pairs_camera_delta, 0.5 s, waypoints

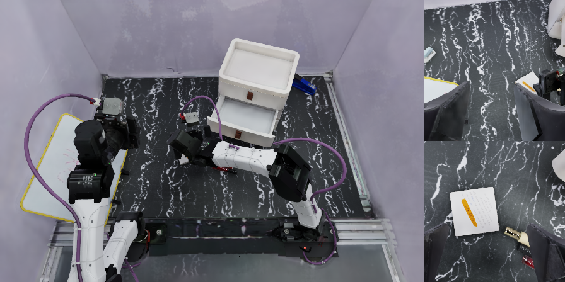R -75 16 994, -17 -34 92, 97 -21 10, 91. L -250 -44 780, 13 -66 74, 99 12 -7, 54. Camera 975, -1 -50 -87

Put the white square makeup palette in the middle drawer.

R: position x=-22 y=+6 z=+24 rotation rx=-4.5 ry=-1.1 rz=-7.4 grip=+1 | L: position x=+0 y=+0 z=+0 grip=+1
